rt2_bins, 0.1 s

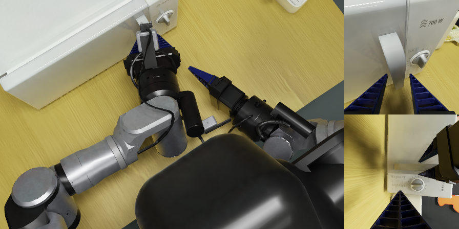R 340 -197 97, 93 33 -19, 18 6 98, 0. L 451 -147 144, 79 -34 -50, -39 -92 0, 44. Camera 131 0 1116, 14 -9 -99, -56 -83 0

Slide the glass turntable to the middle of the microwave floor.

0 128 128 128 128 128 128 255 119 132 134 128 128 128 143
